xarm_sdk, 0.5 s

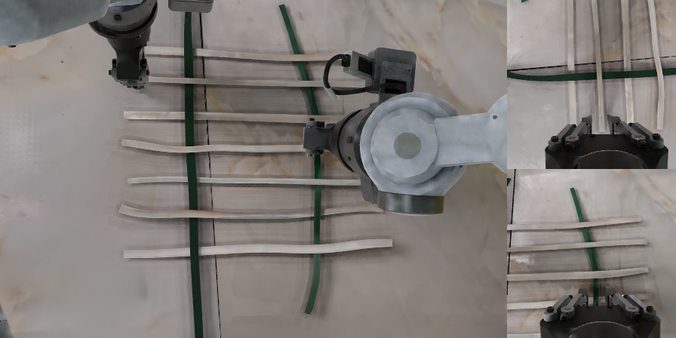R 429 -101 12, 34 -4 -94, -11 -99 0, 23. L 517 118 14, -1 -13 -99, -99 10 0, 24. Camera 168 191 872, 25 -22 -94, -12 -97 20
right.set_servo_cartesian([429.2, -101.2, 12.5, -180.0, -19.8, -6.5])
right.set_gripper_position(218)
left.set_servo_cartesian([517.4, 117.9, 14.1, -180.0, -7.7, -95.8])
left.set_gripper_position(225)

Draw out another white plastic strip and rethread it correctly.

right.set_servo_cartesian([429.5, -101.8, 11.9, -180.0, -19.9, -6.6])
right.set_gripper_position(36)
left.set_servo_cartesian([516.3, 116.9, 14.1, -180.0, -7.8, -96.0])
left.set_gripper_position(30)
